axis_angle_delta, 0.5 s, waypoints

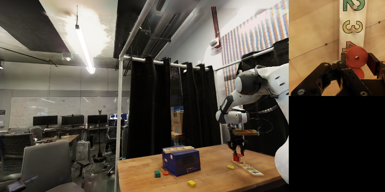R 483 -444 73, -2 2 -100, 51 86 1, 37. Camera -63 498 392, 91 -40 14, -39 -92 -4

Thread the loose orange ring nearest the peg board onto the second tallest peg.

position: 0.2 -0.3 -0.7; rotation: -0.69 -0.71 0.18 1.0; gripper: 0.0
